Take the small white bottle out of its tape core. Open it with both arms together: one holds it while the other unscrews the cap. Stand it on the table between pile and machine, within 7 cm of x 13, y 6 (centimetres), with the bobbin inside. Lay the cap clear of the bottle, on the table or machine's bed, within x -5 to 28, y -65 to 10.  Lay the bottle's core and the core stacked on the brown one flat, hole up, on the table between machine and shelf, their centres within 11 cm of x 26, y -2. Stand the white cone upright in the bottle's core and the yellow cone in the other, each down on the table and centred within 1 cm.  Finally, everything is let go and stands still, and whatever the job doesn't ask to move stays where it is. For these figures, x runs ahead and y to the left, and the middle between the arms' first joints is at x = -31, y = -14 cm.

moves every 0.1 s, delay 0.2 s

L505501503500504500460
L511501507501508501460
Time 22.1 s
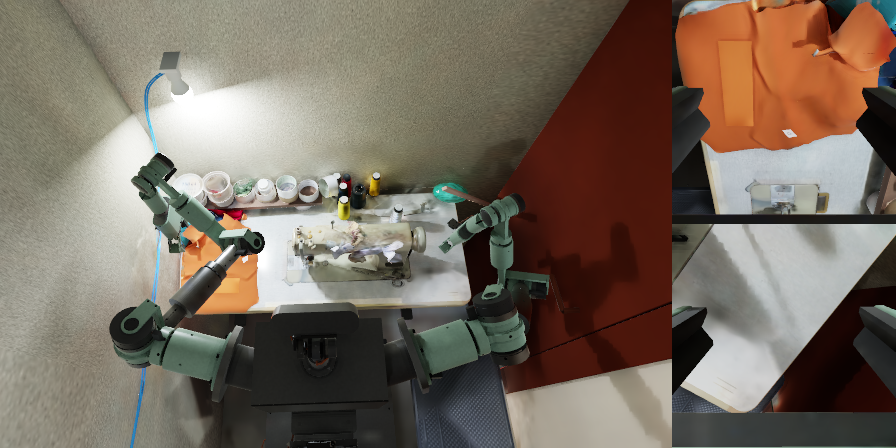C561 R598811405498596527575483564077e631794357 L369795397498600503495497600077e418768379

L521502514502514502468
L529503520503520502487
L536504524503526502500e524505484
L542504527504529503500e507517484
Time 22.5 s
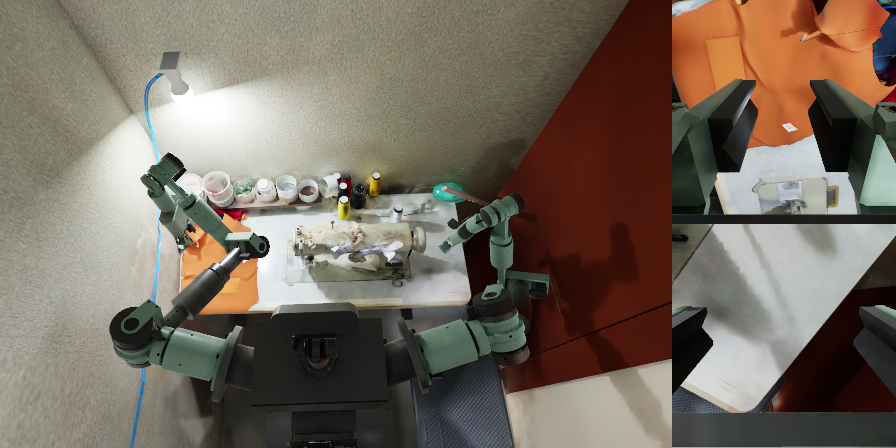C561 R598810405498596527575483564077e631794357 L376796402497600506514494599031e422770376

L544505528504530503500
L542507527503531504500
L543506528504531504500
L543505528504530503500
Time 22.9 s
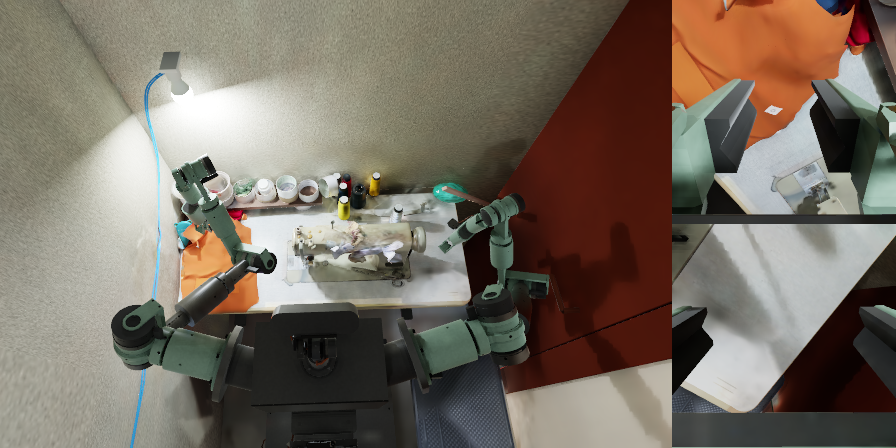C561 R598810405498596527575483564077e631794357 L394797415496599514556490582032e425776371

L542506527503530503500
L543505528504530503500
L544505527504530503500
L544505527504530503500
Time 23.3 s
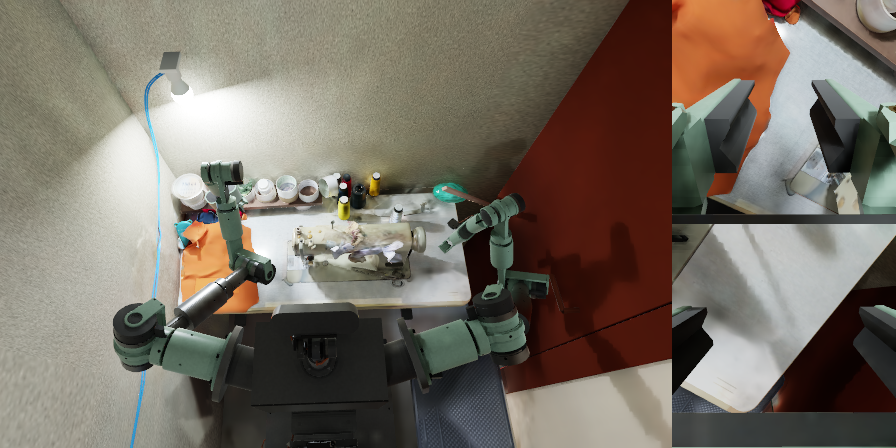C561 R598810405498596527575483564077e631794357 L412799428499598522587490548032e423780369

L543505528504529503500
L543505528504529503500e489495509
L544505527504530503500e485494513
L543505527504530503500
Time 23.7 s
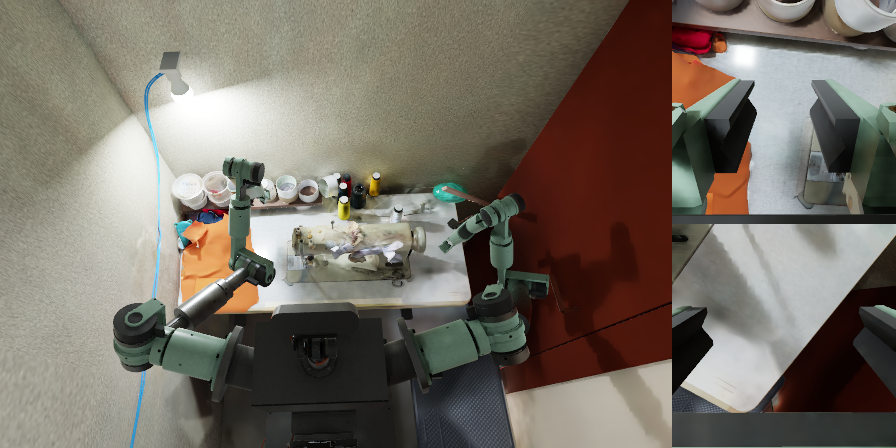C561 R598810405498596527575483564077e631794357 L431801440506596526600493503032e422779370

L537504525503525503500
L533503522503521502500
L523503514502515502500e487490512
L515501509501510501500e484492512
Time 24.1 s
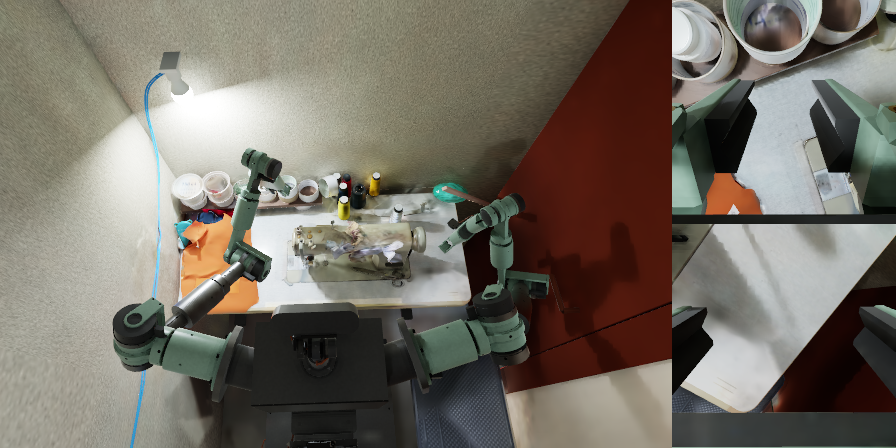C561 R598810405498596527575483564077e631794357 L447804452512595527593498464032e418775374

L506501504500505501500
hold
hold
hold
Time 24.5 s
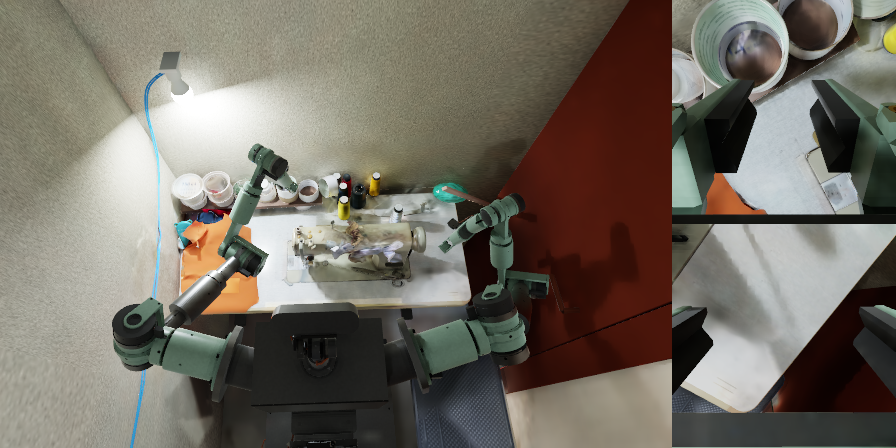C561 R598810405498596527575483564077e631794357 L450804454513595527590500456032e415772377

hold
L502503503
L504506506
L507510511
L509514516e490494507
L509517516e488494508
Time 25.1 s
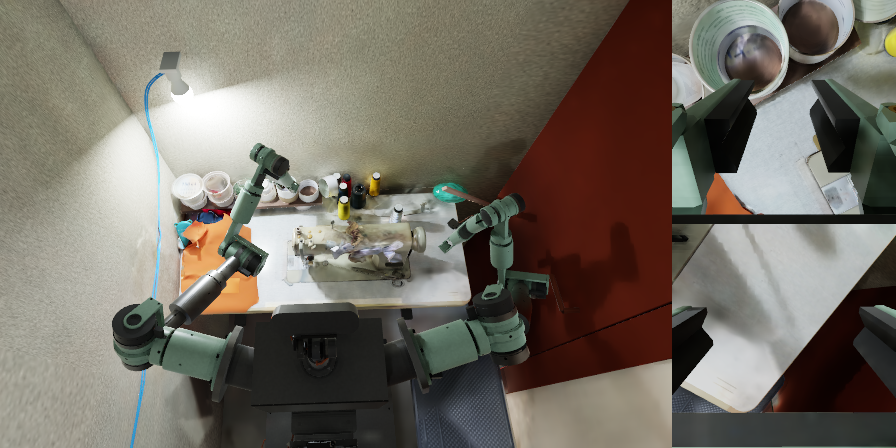C561 R598810405498596527575483564077e631794357 L451806457513595527590500456032e414771378

L507520515
L505519511
L504518506
L502516503
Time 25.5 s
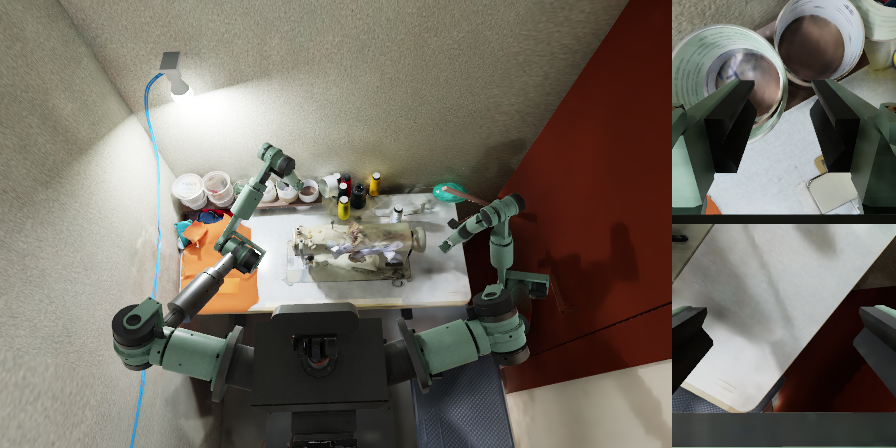C561 R598810405498596527575483564077e631794357 L455814463513595527590500456032e412770380

L501514501e490504501
L501510501e488502503
L499507501
L499504501500500500495
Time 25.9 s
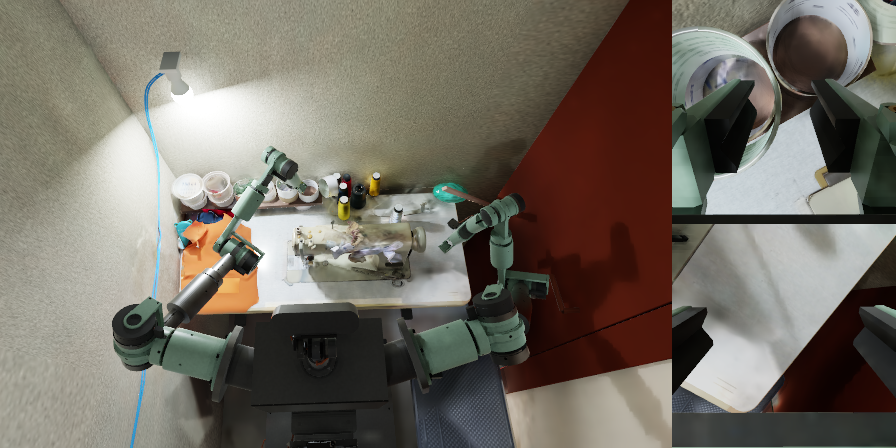C561 R598810405498596527575483564077e631794357 L456819464514595527590500456032e411770380

L500502500500500500495
L500500500500500500495
L500500499500500500490e491498504
L500500500500500500490e491498504
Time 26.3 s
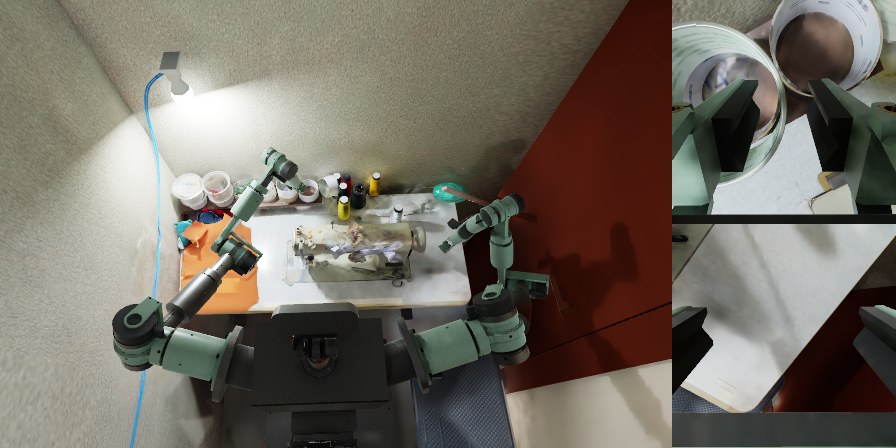C561 R598810405498596527575483564077e631794357 L456820464514595527590500456027e409770380

L499500500500501500490
L500500500500500500491
L500501500500500500495
L500500500500500500494
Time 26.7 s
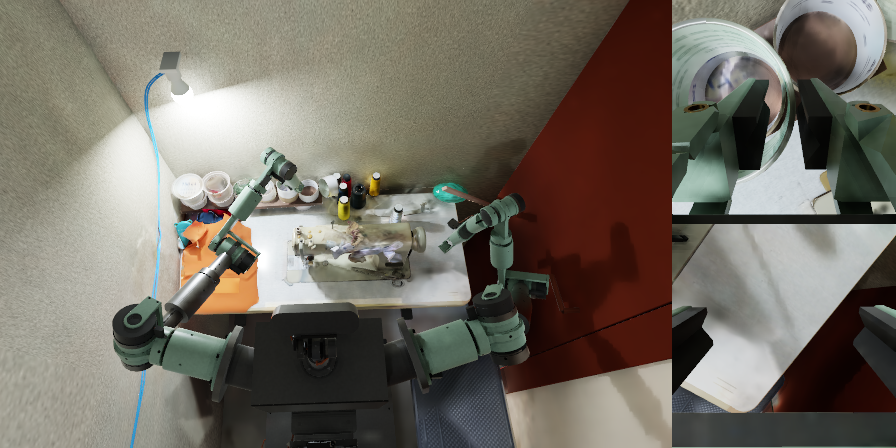C561 R598810405498596527575483564077e631794357 L455820464514595527590500456012e408770381

L500500500500500500495
L500500499500500500495
L500499500500500500495
L500500500500500500495
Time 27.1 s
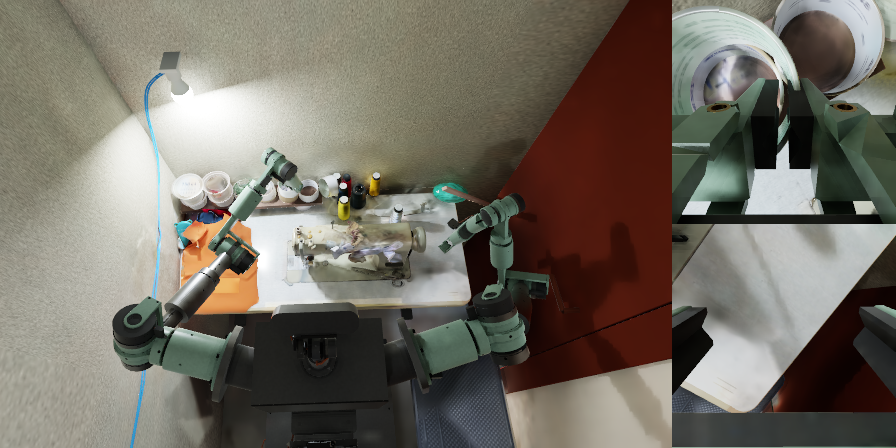C561 R598810405498596527575483564077e631794357 L456820464514595527590500456005e408770381

L500500500500500500495
L500496500500500500505
L500492500
L499487498
L499482496
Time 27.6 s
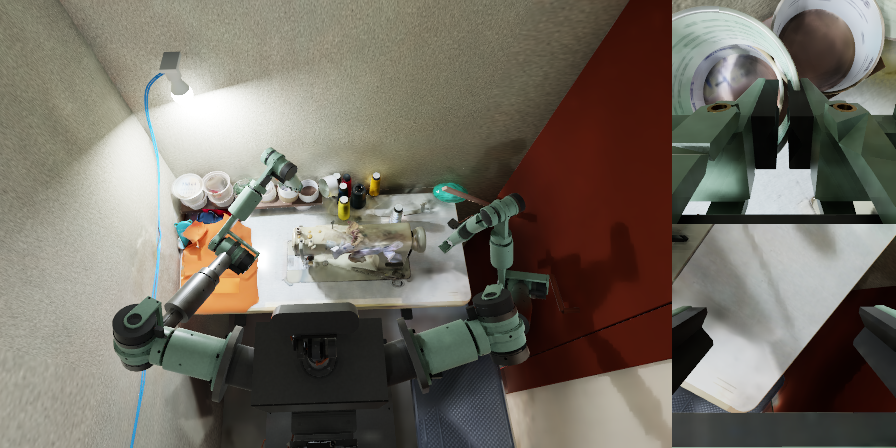C561 R598810405498596527575483564077e631794357 L455820464513595527590500456005e407770381

L496483486e490501502
L494486477e486509499
L490494467
L488500458
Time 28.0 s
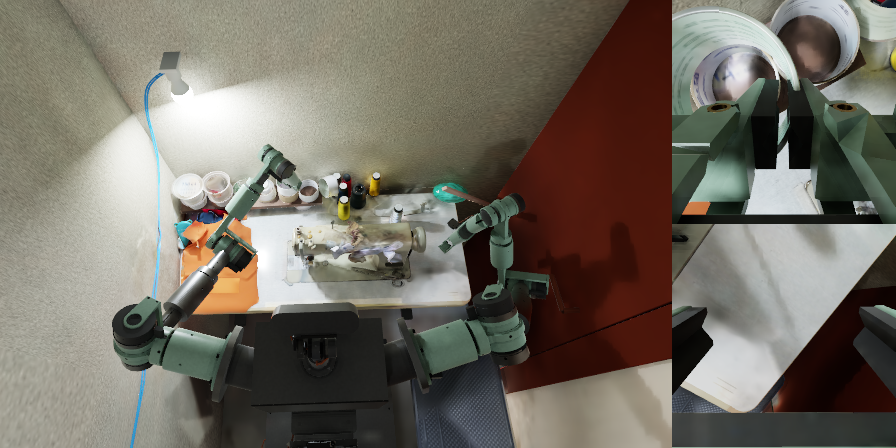C561 R598810405498596527575483564077e631794357 L455811459514595528590500456005e405771380

L488510459
L489517463
L492529473
L495539482e481525482
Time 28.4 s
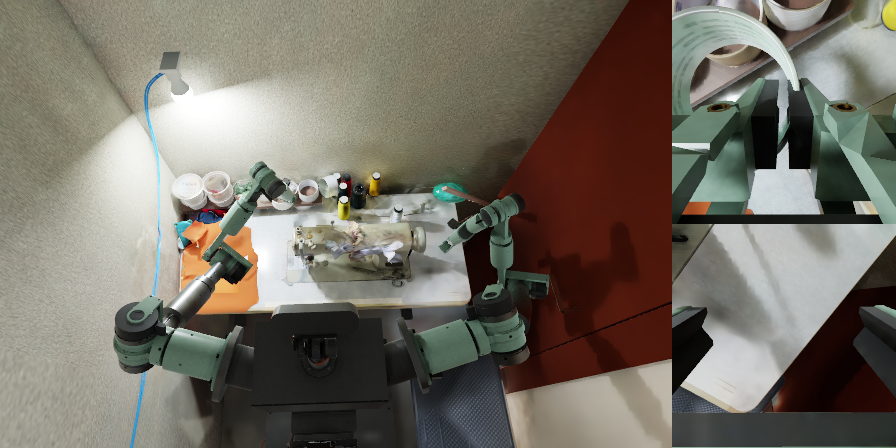C561 R598810405498596527575483564077e631794357 L450814441514595528590500456005e399782374

L497546491e480522483
L498551497
L499546499
L499539498
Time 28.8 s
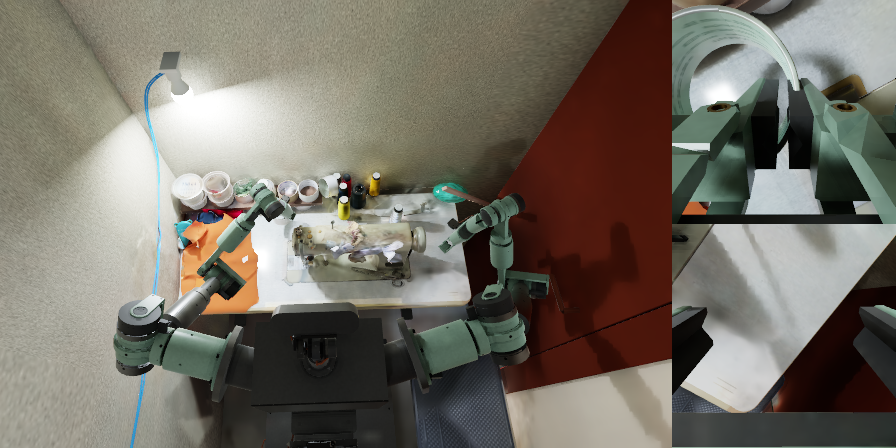C561 R598810405498596527575483564077e631794357 L449833437514595528590499456005e394792366

L499528499
L499519499
L500512499e490500501
L500507500e489497504
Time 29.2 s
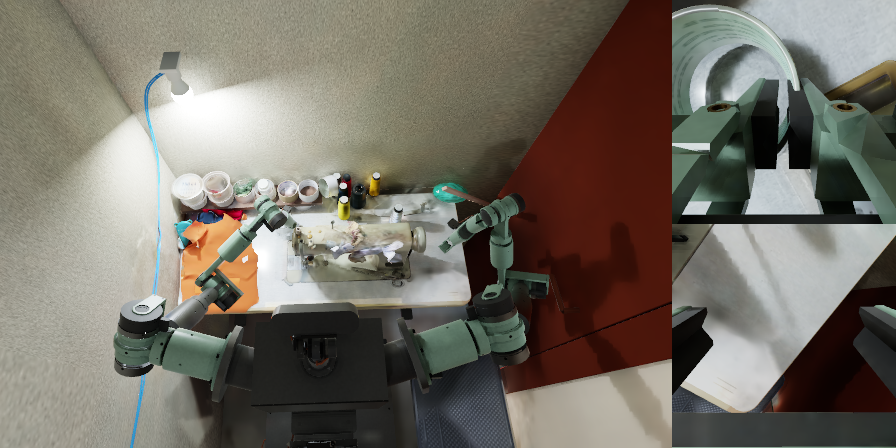C561 R598810405498596527575483564077e631794357 L449846437514595527590500456004e392797361

L499502501500500500525
L500500500500500500525
L500500500500500500520
L500500500500500500505
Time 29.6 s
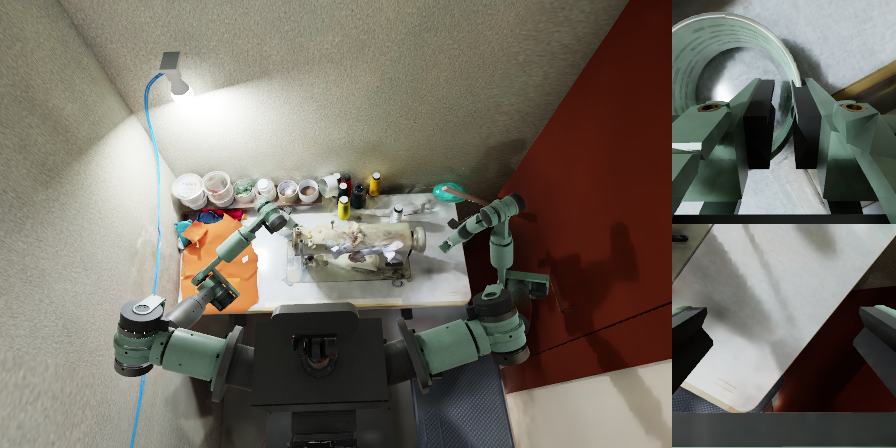C561 R598810405498596527575483564077e631794357 L449847437514595527590500456025e389797361

hold
hold
L500495500
L500489500
L498478501
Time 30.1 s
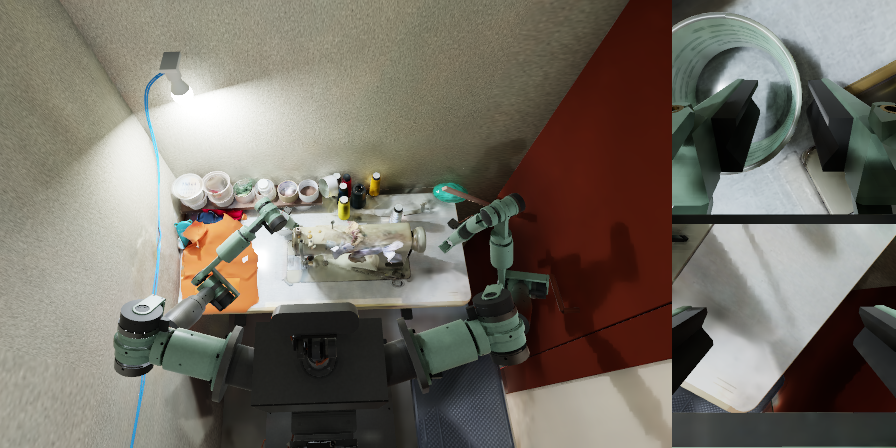C561 R598810405498596527575483564077e631794357 L449847436513595527590500456028e390796362

L496470503
L490461508500500500531
L485455512500500500531
L478454519500499500522
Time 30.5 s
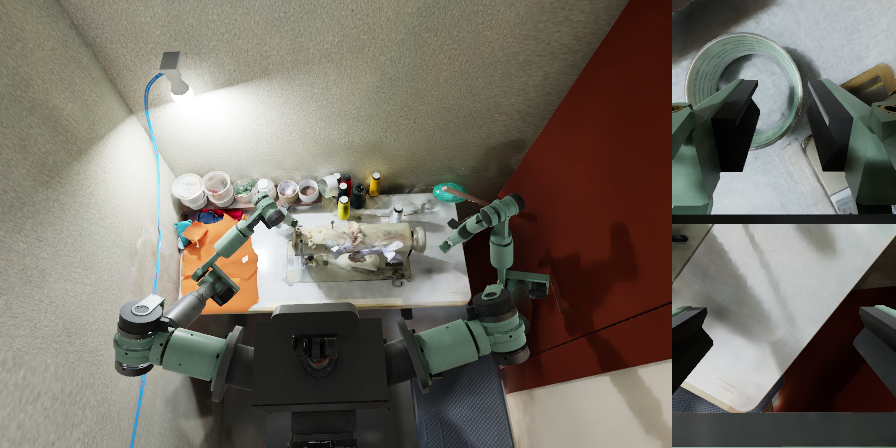C561 R598810405498596527575483564077e631794357 L447835437514596526590499456037e389792367

L473456524500497500505
L469461531499491500500
L468468535498487501500
L471476535497485501500
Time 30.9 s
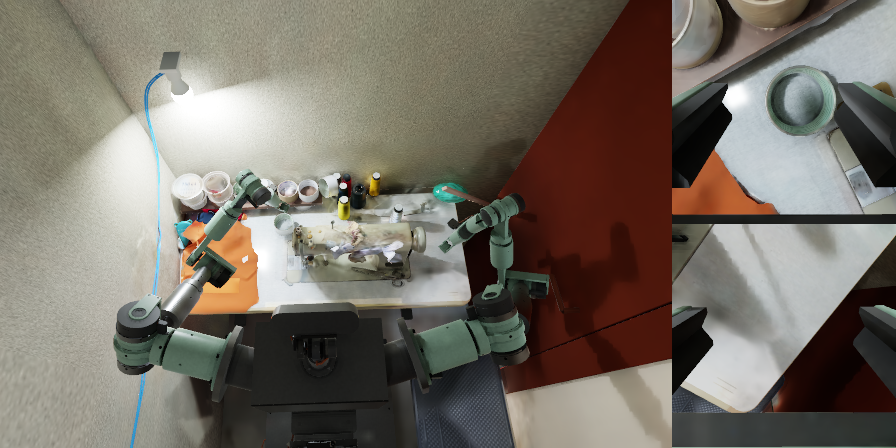C561 R598810405498596527575483564077e631794357 L435817447512596527592499462059e387781376

L474482533497484501500
L482488524498489501500
L489492516499493501500
L495496507499496500500
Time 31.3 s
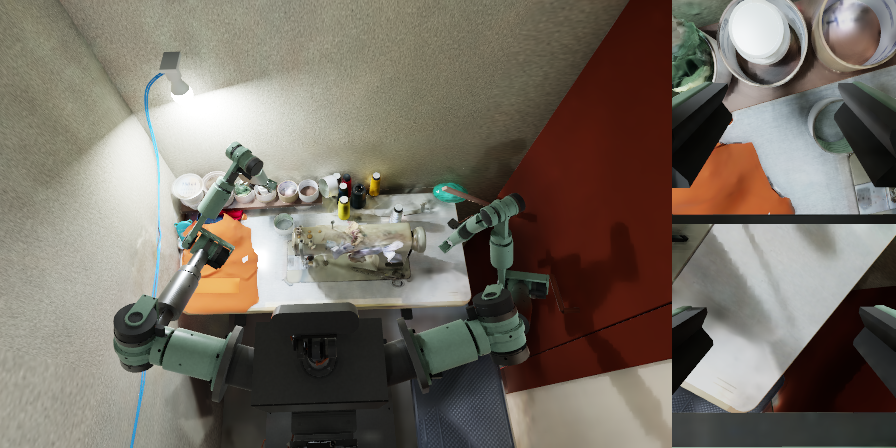C561 R598810405498596527575483564077e631794357 L423809460504597524598500482059e386770384

L499499501
hold
hold
hold
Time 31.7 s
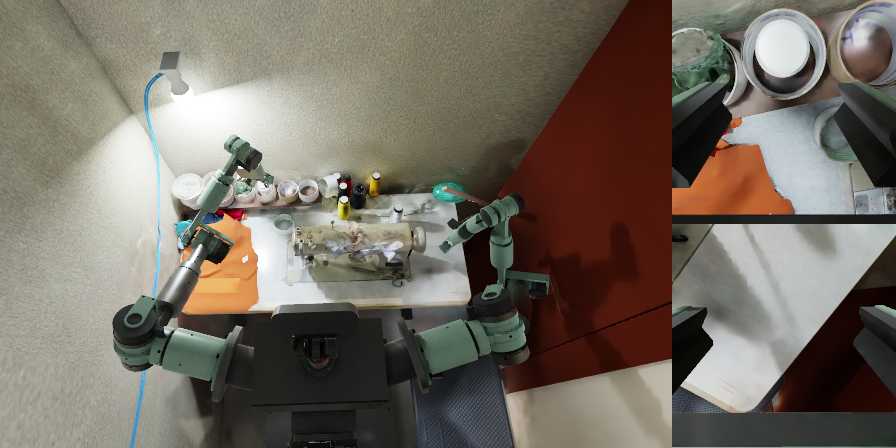C561 R598810405498596527575483564077e631794357 L422809462504597523599500485059e387767386

L500503503
L500506506
L502512510
L503517514
L503520515
L503521514
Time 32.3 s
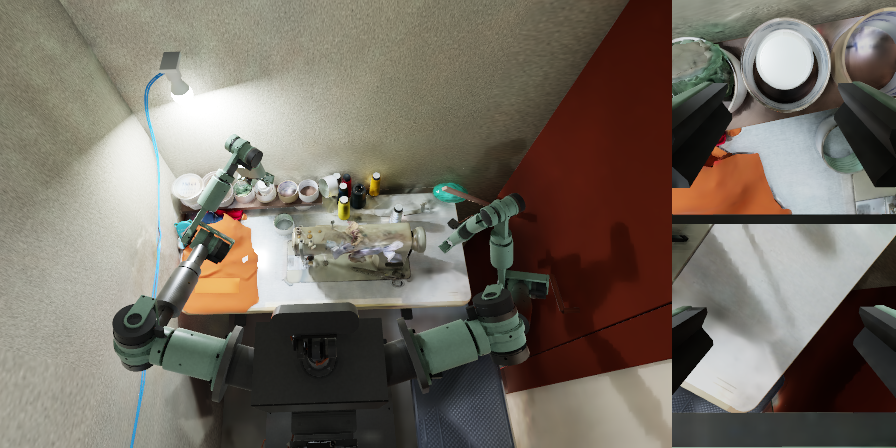C561 R598810405498596527575483564077e631794357 L422813466504597523599499486059e387766386

L502517510
L501513507
L501509504
L501506502
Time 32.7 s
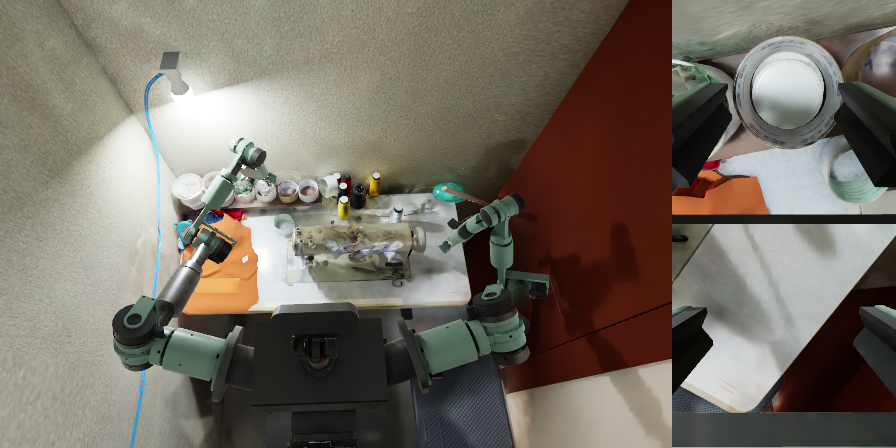C561 R598810405498596527575483564077e631794357 L422821471504597523599499486059e389766386

L500503501500500500471
L500501501500500500471
L500500500500500500479
L500500500500500500492
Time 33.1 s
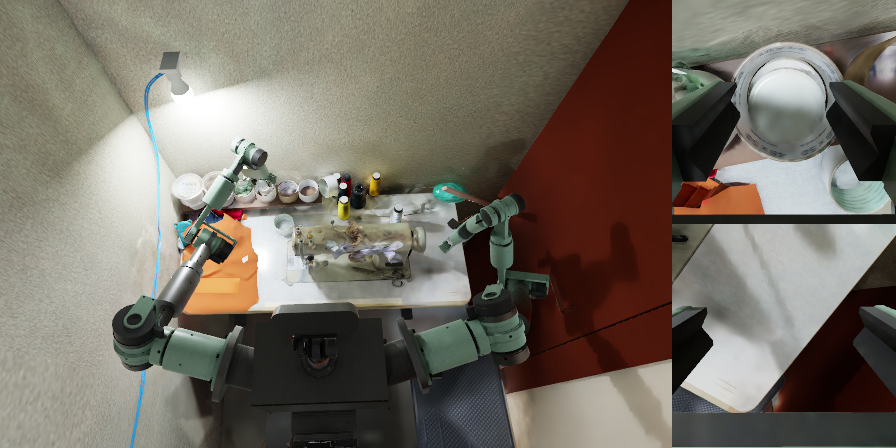C561 R598810405498596527575483564077e631794357 L423822472504597523599499486038e390766386

L500500500500500500492
L500500500500500500492
R496497499500497501500 L500497500
R493493498500494502500 L500493500
R488486496500489504500 L500486500
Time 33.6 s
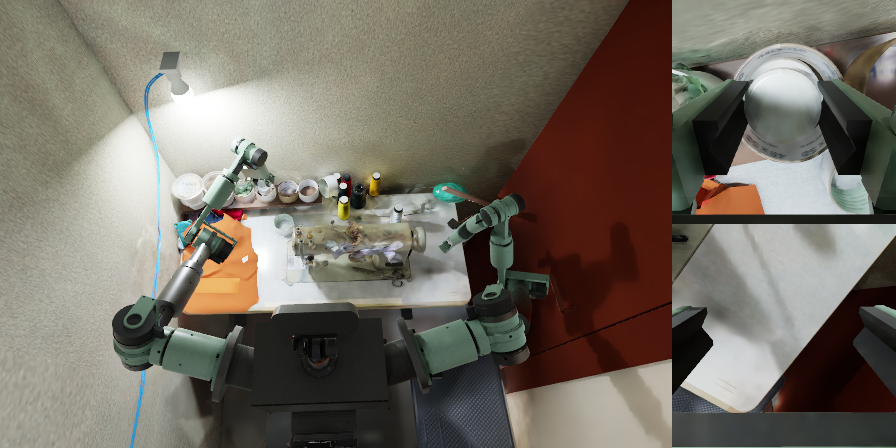C561 R598810405498596527574484565077e632793358 L423822472504597523599499486038e390765386

R483482494500485505500e513485508 L500481500
R477476492501480507500e515481512 L501475500
R474470491501475508500 L500472500
R468465489501472509500 L500472500
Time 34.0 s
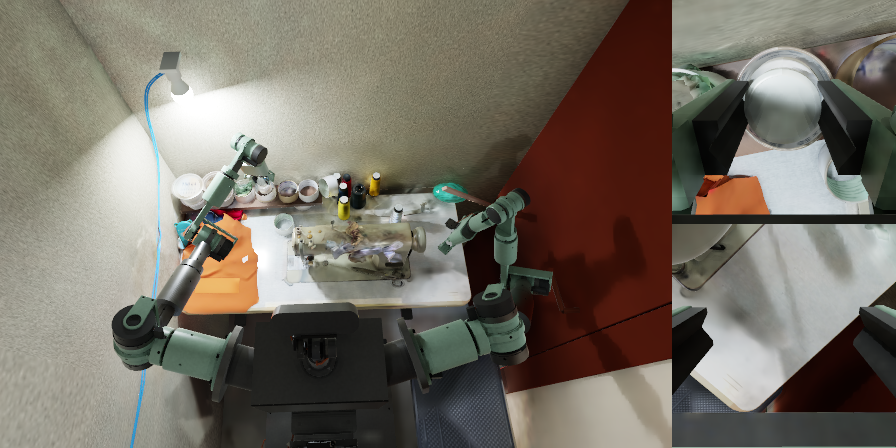C561 R590802402484595525559489580077e632789362 L423815471503597523599500486038e390762388

R463461488501469511500e499477524 L500473498
R462462487500469511500e501476523 L501479489500502500490
R463463486500470510500 L501485481500503500490
R459470485499477509500 L501493471500504500490e499522491
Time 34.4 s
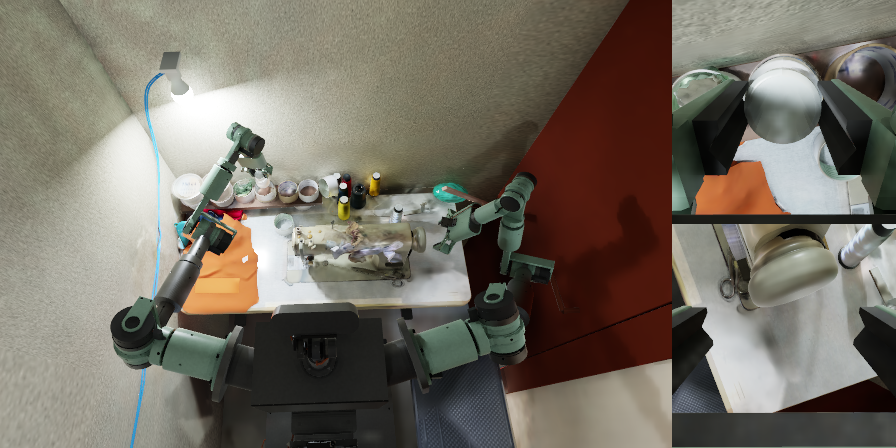C561 R575787396461591512519495598077e630782371 L424803469504597524599500484038e390759389

R456478484497484509500e483490518 L500501463500505500490e499531487
R451488482496491508500e487495511 L501504458500505500490
R449495481494498506500 L501506456500506500490
R444505478492505504500 L501506456500506500490
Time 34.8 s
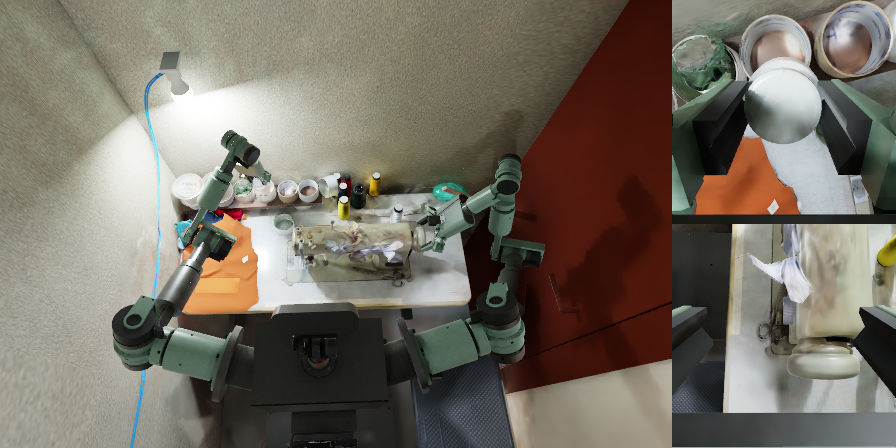C561 R557777389448585497494500600077e621778379 L424801455505597524598500478038e389768385

R441512478490511503500e465516501 L500507455500506500490
R440515477489514503500e463518497 L501509457499506500490
R440517476489516502500 L501511459499506500490
R438518476489515502500 L501516462500506500490
